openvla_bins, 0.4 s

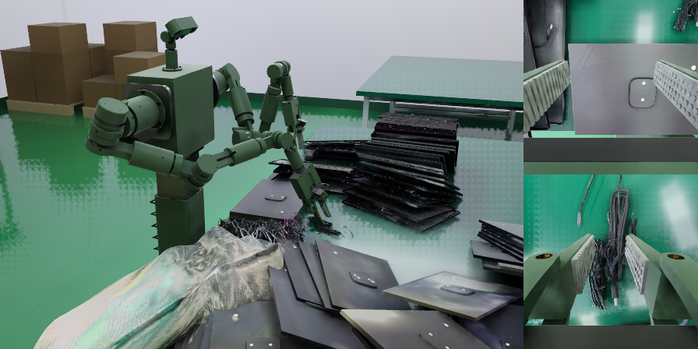R 226 156 1952, 43 79 43, -62 61 -50, 32. L 150 -91 2165, 20 94 27, -34 32 -88, 82. Camera 871, 0 -94 -34

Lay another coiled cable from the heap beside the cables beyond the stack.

117 80 95 128 127 127 139 128 128 128 128 128 128 254
